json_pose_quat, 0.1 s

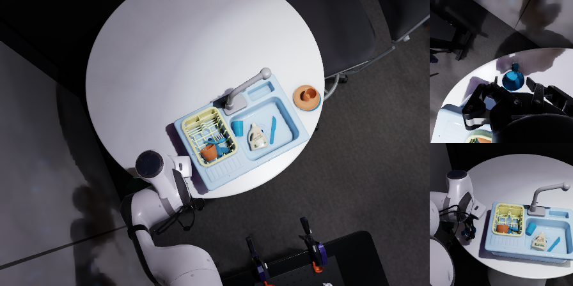R 607 281 36, -1 -1 -100, 84 55 -2, 79. Camera 485 161 1145, 16 -6 -99, -33 -94 0
{"arm": {"position": [0.607, 0.281, 0.036], "rotation": [0.005, -0.476, -0.880, 0.006], "gripper": 0.079}}

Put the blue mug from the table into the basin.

{"arm": {"position": [0.608, 0.280, 0.035], "rotation": [0.001, -0.469, -0.883, 0.002], "gripper": 0.078}}
